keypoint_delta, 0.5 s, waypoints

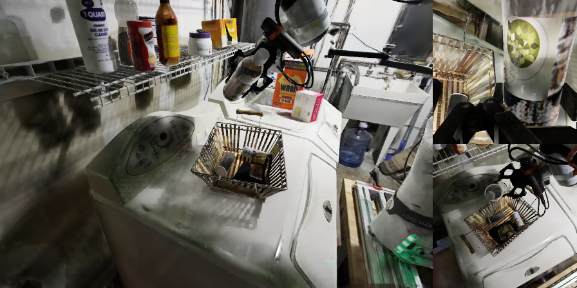R 64 173 601, -60 54 -60, -78 -56 27, 59. Camera 456, 2 52 85, 100 -5 0

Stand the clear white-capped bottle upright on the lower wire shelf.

R506466567379412563472469583
